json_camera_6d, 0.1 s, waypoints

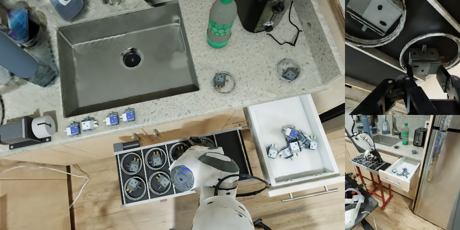R 141 118 952, 34 -13 93, -77 -60 20, 40. Camera 850, -6 -26 -97
{"arm": {"position": [0.141, 0.118, 0.952], "rotation": [-0.530, 0.791, 0.305, -0.775, -0.598, 0.204], "gripper": 0.040}}

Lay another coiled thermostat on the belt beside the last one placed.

{"arm": {"position": [0.141, 0.118, 0.952], "rotation": [-0.530, 0.791, 0.306, -0.775, -0.598, 0.204], "gripper": 0.055}}
